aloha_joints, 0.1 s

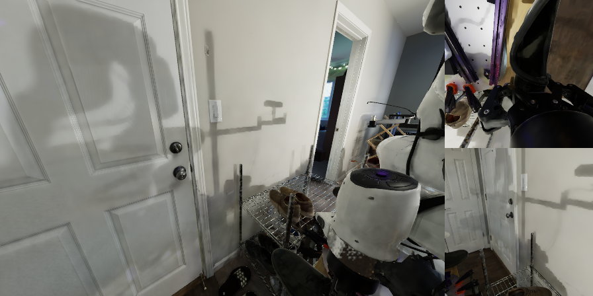R joints 28 -8 61 -174 33 168 54, 60 283 69, 1 0 -100, -4 100 0, 80. Camera 55 600 525, 79 -54 -27, -57 -82 -4
[0.487, -0.139, 1.064, -3.029, 0.583, 2.940, 0.943, 0.92]

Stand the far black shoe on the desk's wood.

[0.426, -0.076, 1.095, -3.032, 0.516, 2.999, 0.989, 0.46]
